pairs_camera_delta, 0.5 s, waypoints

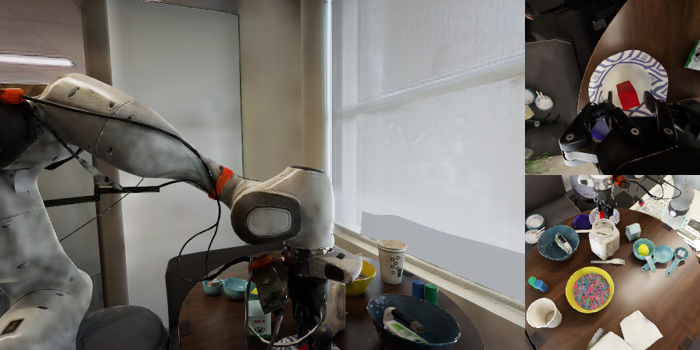R 85 332 471, 2 100 7, -18 -7 98, 60. Camera 416, -2 -100 -7

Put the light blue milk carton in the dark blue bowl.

position x=-3 y=-24 z=+2 rotation rx=+0.3 ry=+0.3 rz=+0.1 grip=+1
